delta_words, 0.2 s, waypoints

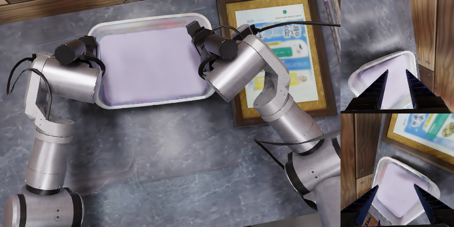R 78 882 269, -13 89 44, 49 44 -75, 103. L -202 883 251, -6 90 42, 10 -42 90, 51. Camera 1011, 0 99 11, 100 0 0

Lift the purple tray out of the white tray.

R right 9 down 1 away 10 tipnear 2 cw 7 L right 0 tipaway 0 close 1
